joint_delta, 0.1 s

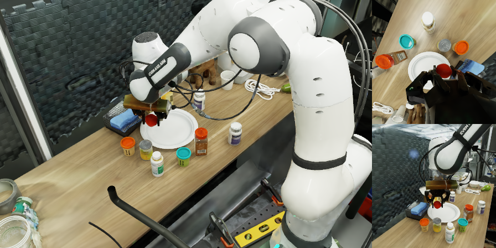R joints 5 24 5 -117 -4 142 58, 592 110 108, 2 1 -100, 69 72 2, 44. Camera -209 529 995, 58 -41 -71, -58 -82 0

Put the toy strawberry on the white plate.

R473520494537499469447459
